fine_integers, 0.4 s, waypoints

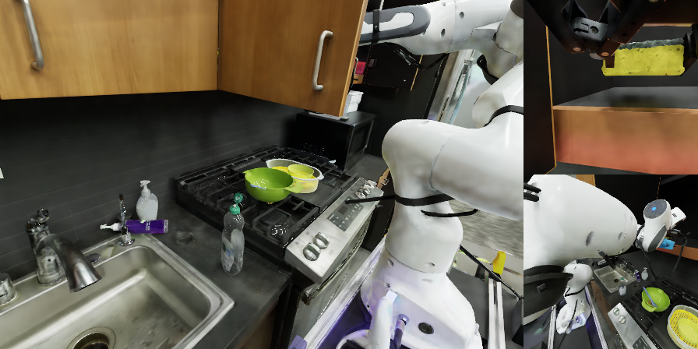R 618 -104 735, 85 32 -41, 34 -94 -4, 58. Camera 0 515 727, 56 -72 -41, -76 -64 9
61839,-10445,73527,-24432,-3924,-15592,5835

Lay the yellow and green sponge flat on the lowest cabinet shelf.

66873,-8936,70657,-24214,-4107,-15628,2128
